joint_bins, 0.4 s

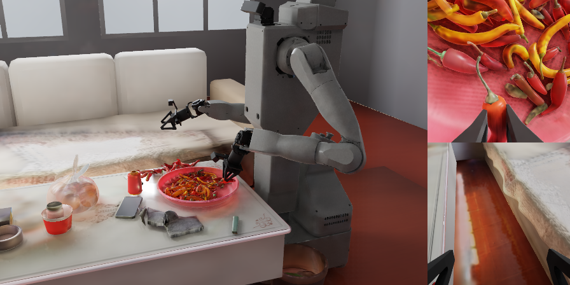R joints 26 -7 -15 125 -16 -36 -8, 458 -390 184, 88 -24 -42, -26 -96 0, 89. L joints -12 45 -37 -130 87 42 -59, 306 109 69, 32 -24 -92, -20 -96 18, 17. Camera 969 1758 886, -32 -88 -34, -94 34 0

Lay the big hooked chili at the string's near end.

128 128 128 128 128 128 128 253 130 130 127 128 130 125 127 35
